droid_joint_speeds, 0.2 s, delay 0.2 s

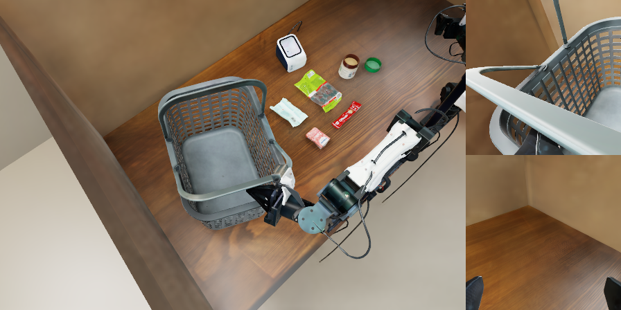R joints -41 27 19 -2 -1 0, 209 -432 243, 74 -65 -18, -66 -75 0, 95. L joints 90 77 65 -15 67 44, 155 591 345, 92 35 -16, 28 -90 -32, 0. Camera -71 844 1190, 35 -30 -89, -65 -76 0

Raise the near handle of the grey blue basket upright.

[0.00, 0.00, 0.00, 0.00, 0.00, 0.00, 0.05, -0.51, -0.05, 0.21, -0.07, -0.47, -0.26, 1.00]
